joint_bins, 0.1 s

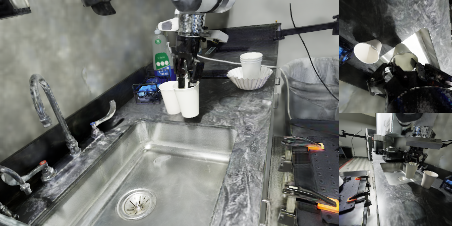R joints -3 4 -13 -135 19 142 -82, 513 -112 135, 13 17 -98, -77 64 1, 56. Camera 267 525 418, 40 -79 -47, -92 -37 -16

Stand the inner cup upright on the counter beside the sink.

127 127 127 127 128 128 127 165
